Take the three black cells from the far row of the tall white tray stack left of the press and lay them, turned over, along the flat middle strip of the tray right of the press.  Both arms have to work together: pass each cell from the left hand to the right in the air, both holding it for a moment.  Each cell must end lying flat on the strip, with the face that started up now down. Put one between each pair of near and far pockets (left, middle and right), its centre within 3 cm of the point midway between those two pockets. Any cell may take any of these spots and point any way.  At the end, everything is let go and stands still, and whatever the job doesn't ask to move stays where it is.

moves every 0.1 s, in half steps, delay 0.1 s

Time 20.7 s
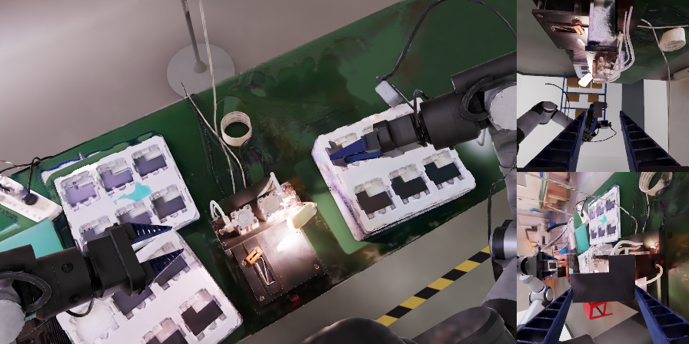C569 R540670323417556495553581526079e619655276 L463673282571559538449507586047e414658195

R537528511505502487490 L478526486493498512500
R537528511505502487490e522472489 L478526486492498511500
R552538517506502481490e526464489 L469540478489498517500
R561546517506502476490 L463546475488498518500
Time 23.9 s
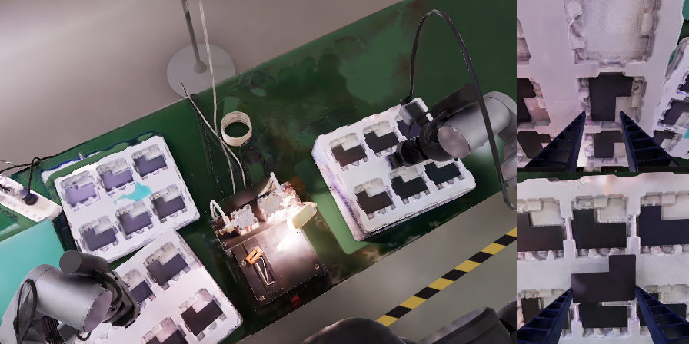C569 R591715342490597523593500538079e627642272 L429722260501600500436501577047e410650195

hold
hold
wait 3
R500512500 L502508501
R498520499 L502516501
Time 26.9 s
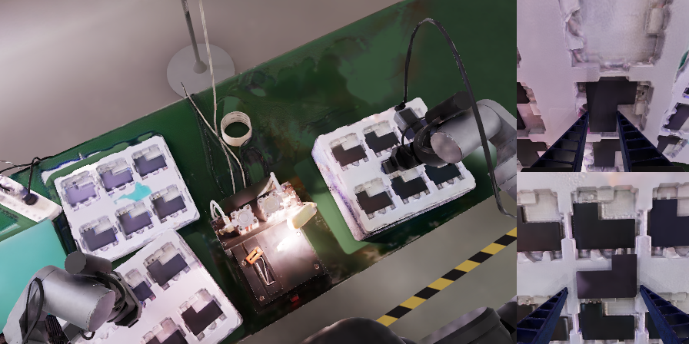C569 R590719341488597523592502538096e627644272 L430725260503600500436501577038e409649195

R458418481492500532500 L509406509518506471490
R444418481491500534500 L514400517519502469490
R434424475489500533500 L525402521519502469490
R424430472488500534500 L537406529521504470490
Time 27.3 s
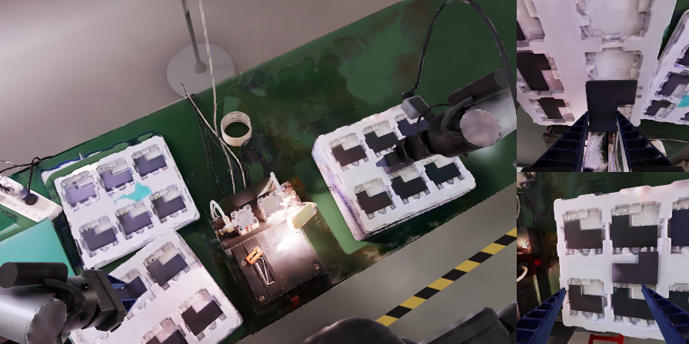C569 R578702336464592515588529537099e628641271 L434704262527596513440506580038e407642188

R418434471490500535500 L544410533521504470490e500504496
R417436468490500535500 L552418538520504468490e504518505
R415436467488498534500 L559424542520504468490
R414438466486498534500 L566432545522502469490
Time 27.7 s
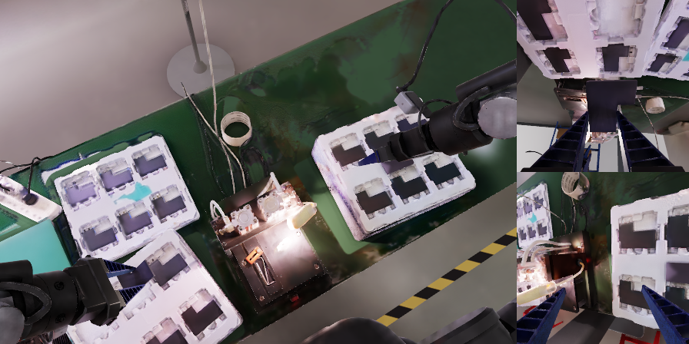C569 R562690330443582508579551534099e627644271 L443688269546586523444507582038e407643187

R414438466486498534500 L572436548522504469490
R414438466485496535500 L574440547521504470490
R414438466487496536500 L572438551522504469490
R414440465486498534500 L576438548522504469490
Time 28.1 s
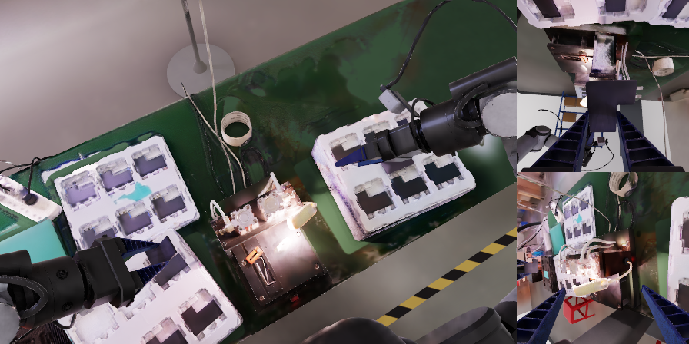C569 R544677323424565499562573528099e624649273 L458675279564569534447507585038e409648191

R414438465485496533500 L575440550522502469490
R414438465485494533500e465542515 L576438548522502469490
R414438465484494534500e461546513 L575438546522504469490
R413436464484494534500 L575436546523504470490e541552543
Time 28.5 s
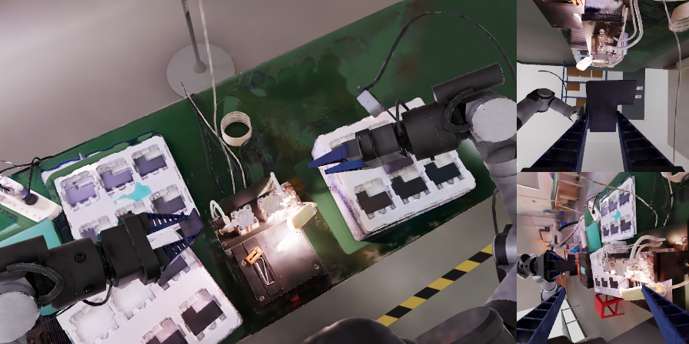C569 R526664315411544490542589519099e618656275 L474663289578546542450506586038e414657198

R413438464485494533500 L574438547523502470490e546552546
R415440463485492533500 L573438546522502469490
R418440462484490534500 L571442546522502469490
R435452469482490533500 L560452535522502469490
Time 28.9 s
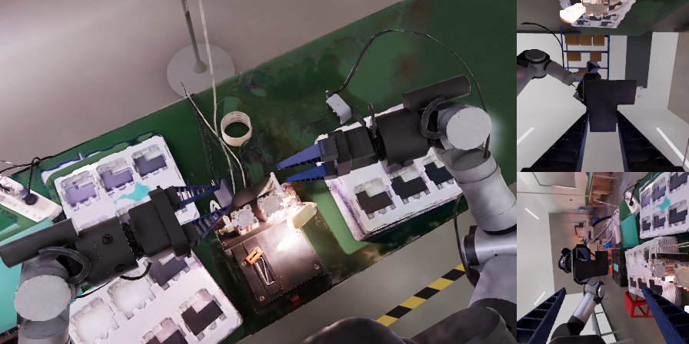C569 R508652308403519483517598509099e610665277 L489650299586519547452503588038e423667206

R451462478483490532500 L547462526521502470490
R474482493490496518500 L522484514510500482490
R492494498 L504494505501500494490
hold
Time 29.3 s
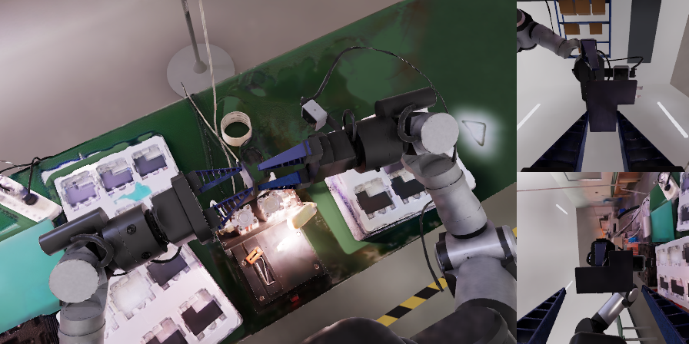C569 R500645304403500477500600500099e602672277 L497645304588500547453501588038e431674211

hold
L501496498
L501496498
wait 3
R494500499500500500491
R487502500500500500491
R485502499500498500495
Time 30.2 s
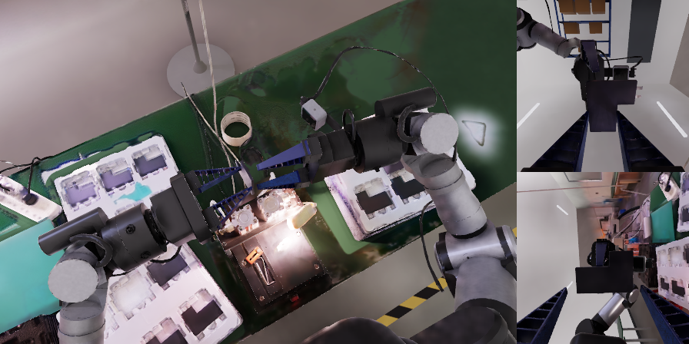C569 R499645304403500477500600500093e601672277 L497644304588500547453501588038e431674211

R486500497
R485502499
R489502499
R494500499
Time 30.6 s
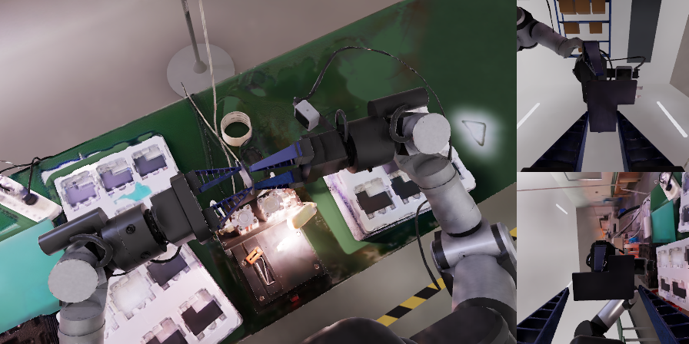C569 R496646304403500476500600500090e600672278 L497644304588500547453501588038e431674211

R494500499
R494502499
hold
R498500499500500500480
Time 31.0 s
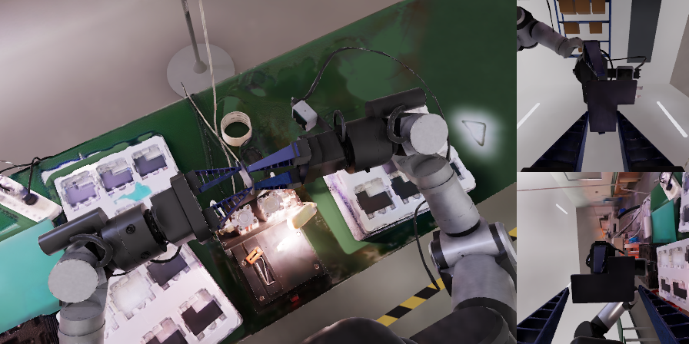C569 R495646304403500477500600500090e599672278 L497644304588500547453501588038e431674211

R498500499500500500480
R498500499500500500490
R498500499500500500492
R498500499500500500492
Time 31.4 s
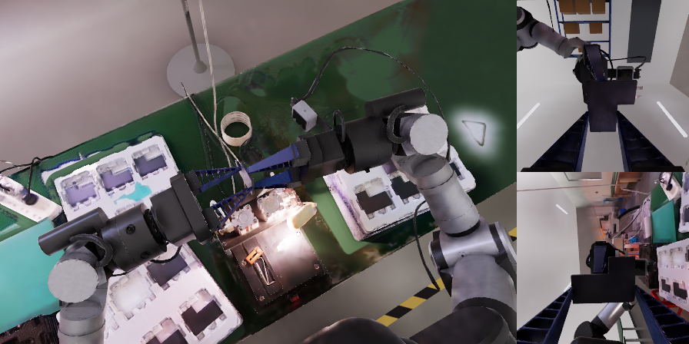C569 R495646304403500477500600500079e599672278 L497644304588500547453501588038e431674211

R498500499500500500492
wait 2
L500500500500500500514
L500500500500500500509
R521502512503502495490 L481504489496500507505
R542502523507504488490 L460506478493498512500
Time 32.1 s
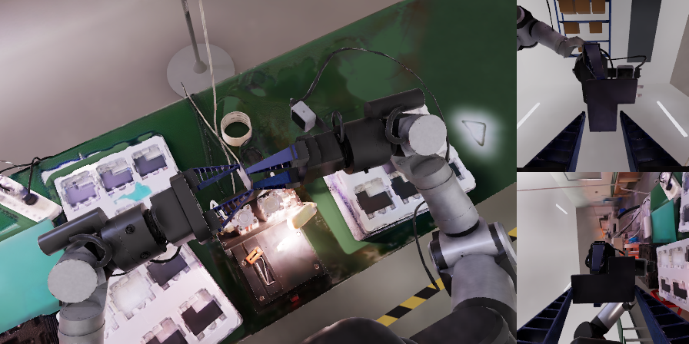C569 R495646304403501477501600500079e600671278 L496644303588501547453501588047e430673210

R558516532511506481490 L447518476488498518500
R562528532513506475490 L449532472483500523500
R555528528512506477490 L455530478486498522500
R552532526512506479490 L460534481487498520500
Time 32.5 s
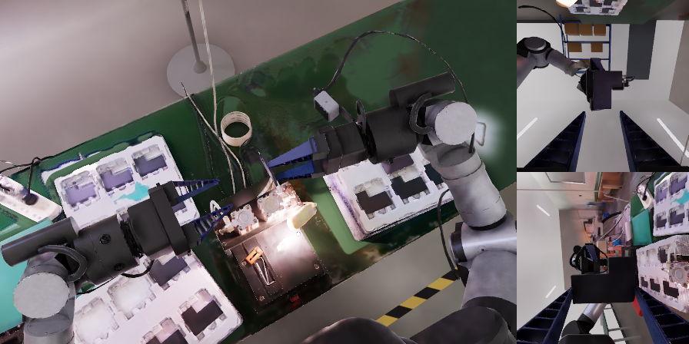C569 R506649309403516480515599508079e607665279 L487649298587517546453503588047e423667206

R555542525512506477490 L461546479486498522500
R551540523512506477490 L464544483486498522500
R549542522512506477490 L468548483484498521500
R554546523513506475490 L468552483483498523500
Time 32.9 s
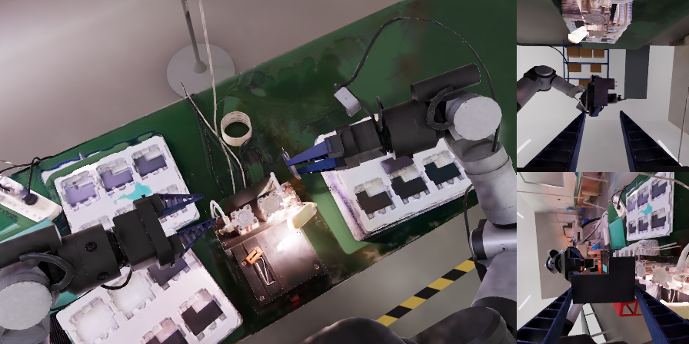C569 R516657313407533486531594516079e613659278 L479657294583535545451504587047e417662202

R549542520510504478490 L471550482484500521500
R548544517510504478490 L471550482486498522500
R551550519512504474490 L467556485483496523500
R548546517511502476490 L473550483484498521500e494488499
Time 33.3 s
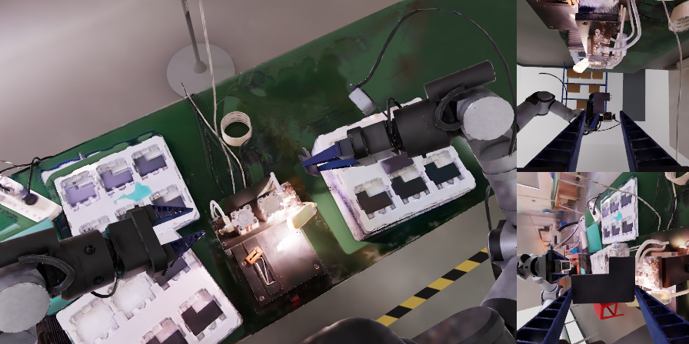C569 R528669318415552493549584523079e619654276 L472669290574554540449506586047e414657200

R546544516512502477490 L474550486486498522500
R549550518512504474490 L472554485486498522500
R547544514511502476490 L473550483486498522500
R547544514511500476490 L473552483484498521500
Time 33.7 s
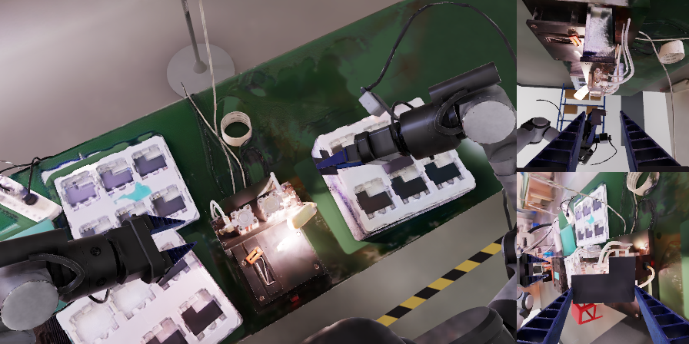C569 R536677321423564499562574528079e622651275 L468679287565567535447507585047e413654200

R550550516510502474490 L471554482485498524500
R545546513509502475490 L472552485486496522500
R545546513509500475490 L473550483486496522500
R549550515512500474490 L471554482485498524500
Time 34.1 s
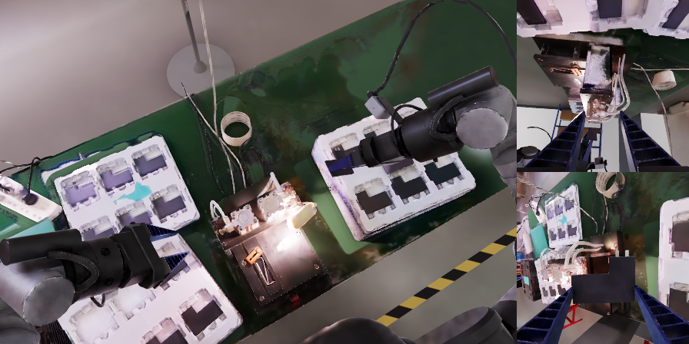C569 R545687325436577505574559532079e624648274 L462689284552580529444507583047e412652201

R545546513510500478490e506498494 L475550484486498522500
R543546512508500477490 L475552484486496522500
R547550514507500474490 L473556483485496524500
R543548512507500474490 L477550483487498520500
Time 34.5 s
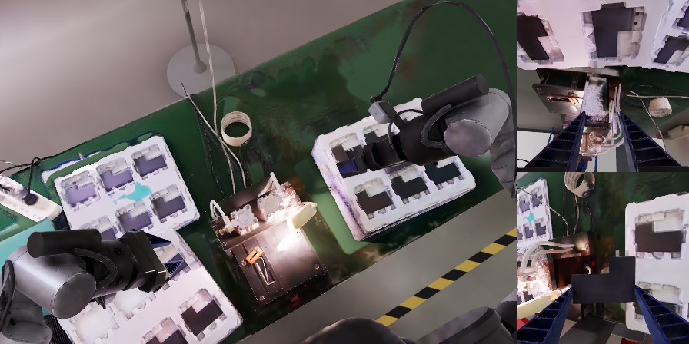C569 R556698329453587512584540536079e625647273 L455702280535592520441505581047e412651203

R541548513509500475490 L479552484487498520500e509512516
R537548511506500476490 L476554485486496522500e513512518
R533544507505500478490 L482548488488496518500
R519526506505500487490 L486530492492498511500
